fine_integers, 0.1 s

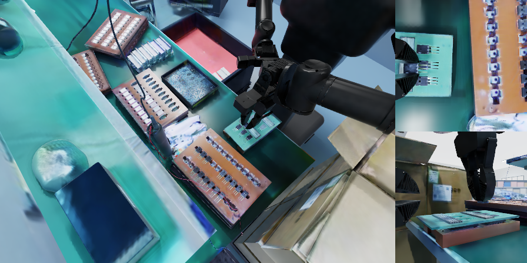R 229 20 76, 66 75 0, 0 0 -100, 9. L 397 46 78, 21 0 -98, -4 -100 -1, 14. Camera 780 220 757, -30 -35 -89, -75 66 -1
22877,1957,7648,-14994,5610,-5643,928,39689,4586,7788,-31221,620,-3276,1445

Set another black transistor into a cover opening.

22873,1972,7650,-14999,5592,-5635,1036,36952,3789,7521,-31315,1007,-3303,0
